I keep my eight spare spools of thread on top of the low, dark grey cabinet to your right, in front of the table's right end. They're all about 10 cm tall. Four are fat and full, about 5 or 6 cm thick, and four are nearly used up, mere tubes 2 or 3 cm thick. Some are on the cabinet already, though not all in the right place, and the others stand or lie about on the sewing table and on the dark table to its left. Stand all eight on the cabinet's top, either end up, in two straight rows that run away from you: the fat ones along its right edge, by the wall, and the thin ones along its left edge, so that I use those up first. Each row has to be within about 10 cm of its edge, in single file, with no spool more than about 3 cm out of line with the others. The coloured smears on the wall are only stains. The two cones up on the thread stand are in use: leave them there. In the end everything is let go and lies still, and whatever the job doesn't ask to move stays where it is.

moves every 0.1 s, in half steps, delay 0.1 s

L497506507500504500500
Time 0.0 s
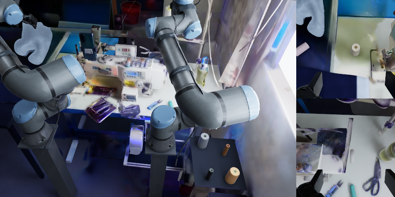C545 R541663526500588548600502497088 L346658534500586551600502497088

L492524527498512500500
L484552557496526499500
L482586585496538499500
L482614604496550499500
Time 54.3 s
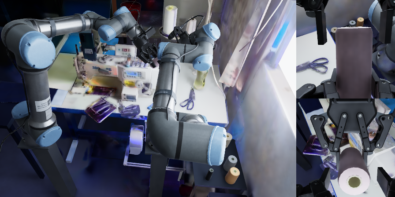C545 R522677496440571536553501585069 L518687499560571463447500415045

hold
hold
hold
R500500500500498500460
R500500500500498500460
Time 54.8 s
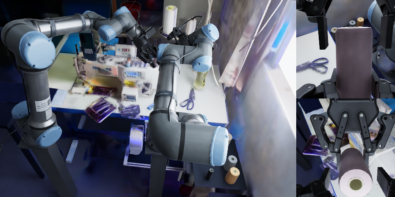C545 R522677496440571536553501585068 L518687499560571463447500415045

R500498500500500500460
R500496502500500500460
R500496500500500500460
R500498500500500500460
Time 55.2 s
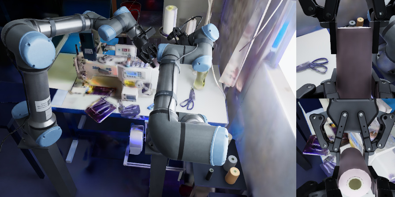C545 R522677496440572536552501585042 L518687499560571463447500415045

R500498500500500500460
hold
hold
L500500502500500500528
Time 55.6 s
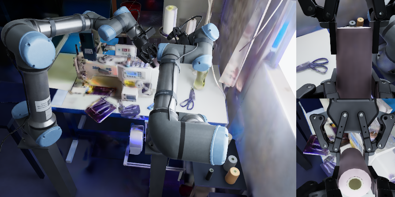C545 R522677496440572536552501585042 L518687498560571463447500415045

L500500502500500500528
L500500502500500500528
L500500502500500500521
L498500500500500500509
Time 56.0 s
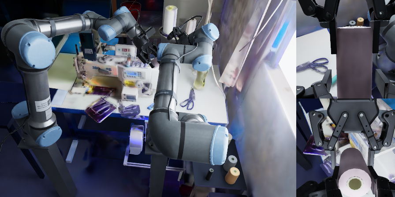C545 R522677496440572536552501585042 L518687499560571463447500415073

hold
L493492505
L485482508
L480474513
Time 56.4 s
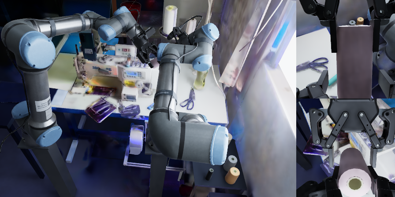C545 R522677496440572536552501585042 L517686500559571462447499415073

L479472511
L482472513
L481472511
L480472513
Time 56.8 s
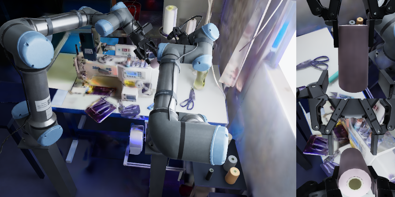C545 R522677496440572536552501585042 L513682502559571462447499415073

L481474511
L483476510500500498482
L485476508500500498482
L489484506502500500483
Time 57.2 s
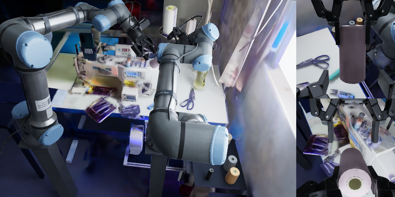C545 R522677496440572536552501585042 L510678504560571462447499415056

L496490503
hold
L502496498
hold
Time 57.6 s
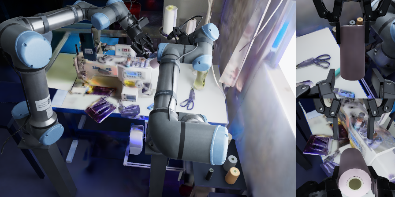C545 R522677496440572536552501585042 L509677504560571463447500415055

hold
R515514508500504498490
R560554526494514487490
R629614540486528474490
R699672532474540461490
R748710495465548456490
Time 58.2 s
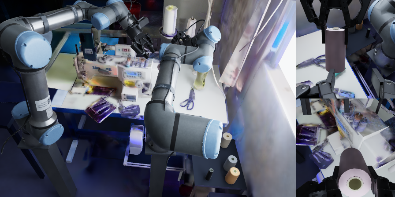C545 R541694502456581538564499577042 L509677504560571463447500415055

R671644480476532471490
R676654434470532472490
R689670380459532469490
R666652389462530475490
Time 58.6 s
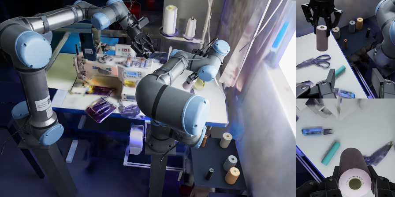C545 R579725491483595526580498560042 L509677504560571463447500415055

R633634358463526481490
R616634326459526484490
R596618341464522487490
R558588356469516492490
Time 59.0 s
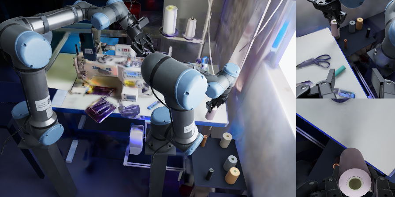C545 R602750462497600502589502546042 L509677504560571463447500415055

R538570371473514496490
R533572366473514496490
R512530442488506498490
R500508486
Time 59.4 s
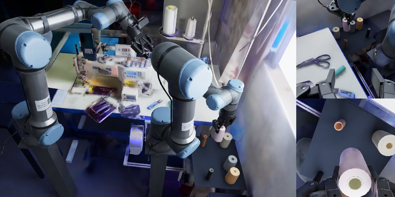C545 R607760444499599489592505539042 L509677504560571463447500415055

hold
hold
hold
R506506499
R522526501504502501490
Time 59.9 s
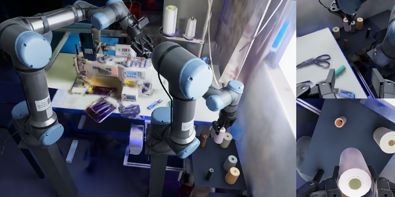C545 R607760444499599489592506539042 L509677504560571463447500415055

R547554501508506501490
R564582497510508501490
R571600488512510498490
R568612478512508498490
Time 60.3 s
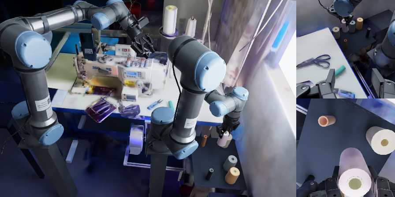C545 R617773443498600494594504535042 L509677504560571463447500415055

R557612472512508498490
R540596472508506499490
R523564478506506499490
R511528490
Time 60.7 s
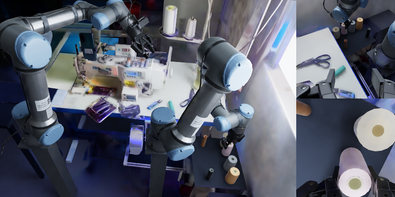C545 R625791438499600501595501531042 L509677504560571463447500415055

R504508497
hold
hold
hold
R500500500500500500520
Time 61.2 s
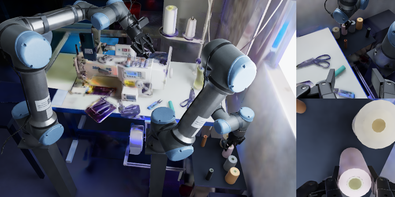C545 R626791438499600501595500530042 L509677504560571463447500415055

R500500500500500500520
R500498500500500500520
R500498500500500500513
hold
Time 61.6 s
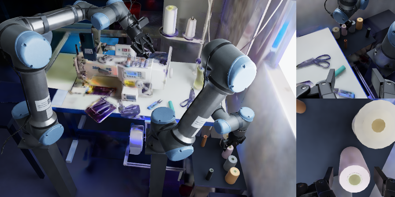C545 R626791438499600501595500530062 L509677504560571463447500415055

hold
R500486500
R500474500
R500466500
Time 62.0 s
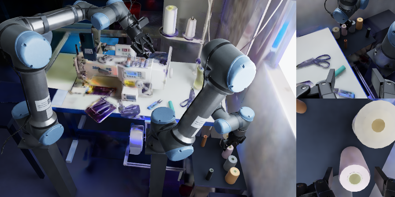C545 R626789438499600501595501530062 L509677504560571463447500415055

R500468500
R500468500
R502474500
R502478500500500500492
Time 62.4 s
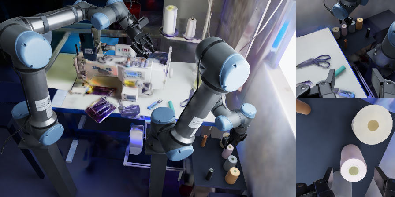C545 R626783438499600501595500531062 L509677504560571463447500415055

R500478500500500500492
R500484500500500500493
R500492500
hold
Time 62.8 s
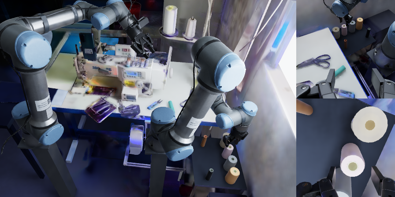C545 R626781438499600501595500531054 L509677504560571463447500415055

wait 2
L476492518500494502500
L410468561507478509500
L316438611515456520500
L232416629521438531500
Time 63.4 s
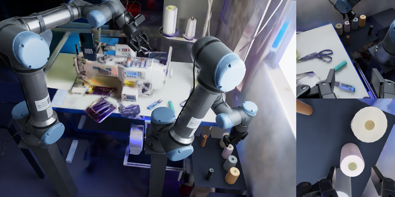C545 R626781438499600501595500531054 L495672513560576473458501409055

L306442582513456522500
L284444557514450526500
L254446533512440531500
L282452527512446527500
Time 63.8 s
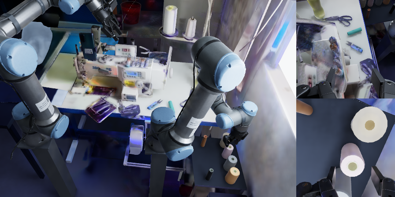C545 R626781438499600501595500531054 L451659527549587501491506401055

L314464496507454523500
L340474481505458521500
L337472475507456521500
L429490486503480510500
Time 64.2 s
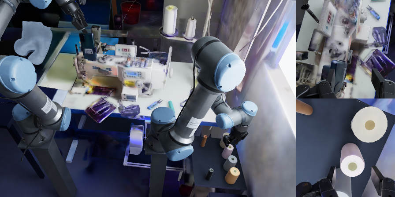C545 R626781438499600501595500531054 L419653525533593518519512403055

L483498496
hold
hold
hold
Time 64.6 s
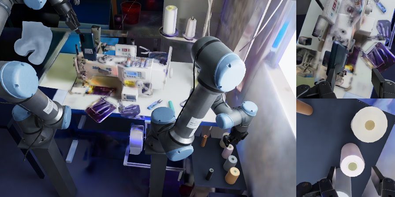C545 R626781438499600501595500531054 L416653524532593519521512403055

L486510512498496502500
L447536540493484507500
L388576579484464514500
L325618602475446522500
L264652604466432527500
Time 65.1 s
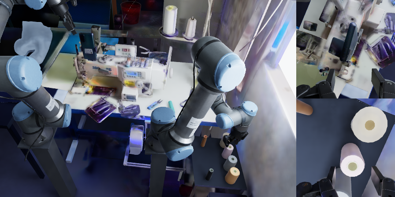C545 R626781438499600501595500531054 L400664536522596516538507408055

L331604563476454518500
L302618541472448518500
L255642513465436521500
L283628507468442519500
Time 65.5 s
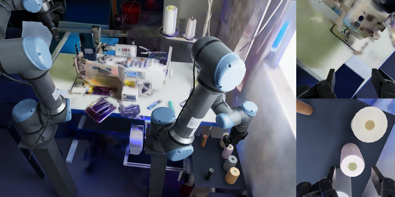C545 R626781438499600501595500531054 L360688546505600501569498427055

L279626469466442519500
L259642425460436520500
L286626430464444517500
L312616398466448515500
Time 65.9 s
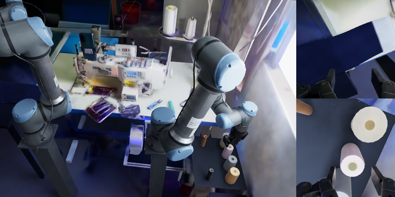C545 R626781438499600501595500531054 L317713536497597477592494460055

L315620363462446514500
L339606376465450511500
L374590369469458508500
L390586356469458508500
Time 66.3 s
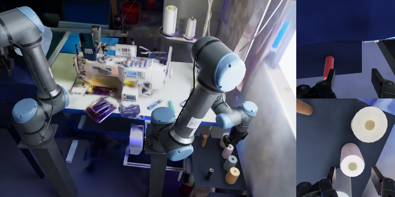C545 R626781438499600501595500531054 L292729517498591459599496487055

L375604316461450508500
L421574356470464504500
L459546409482478503500
L484520458492490501500
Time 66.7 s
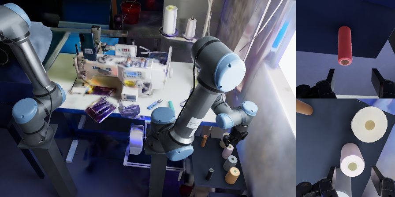C545 R626781438499600501595500531054 L274744489508581442599500513055

L499506490
hold
hold
hold
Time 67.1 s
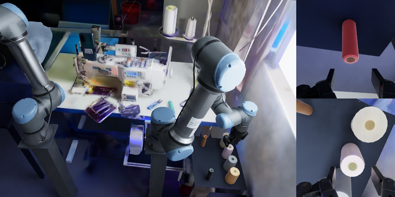C545 R626781438499600501595500531054 L274746488508581442599500514055

L498510498
L498518498
L498524498
L498522498
L498524498
L500524498
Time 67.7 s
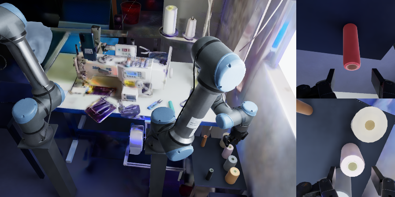C545 R626781438499600501595500531054 L273749488508581442599500514055

L501524496
L502522498
L500524498
L500524498
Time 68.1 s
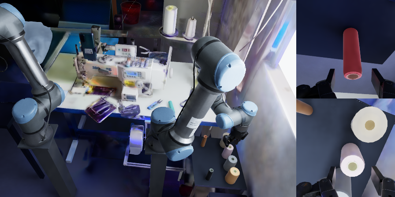C545 R626781438499600501595500531054 L273753488508581442599500514055

L502516498
L502514498
L500516498
L500516498
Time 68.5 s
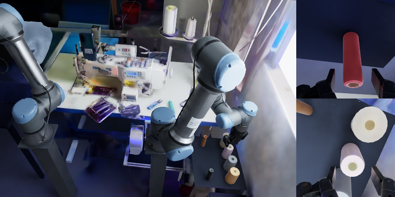C545 R626781438499600501595500531054 L273757488508581442599500514055

L500512498
L502510498
L502508498
L502506498
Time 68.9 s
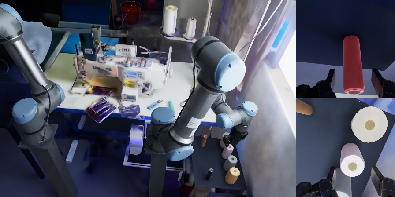C545 R626781438499600501595500531054 L273758487508581442599500514055

L500502498500500500460
L500502498500500500460
L500500498500500500460
L500500498500500500463
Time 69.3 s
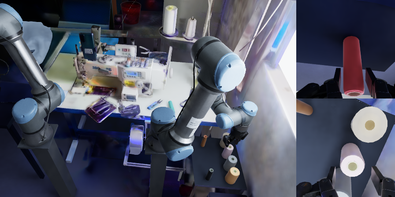C545 R626781438499600501595500531054 L273758487508581442599500514030

L502500500500500500471
L502500500500500500471
L502486500500500500471
L500474500
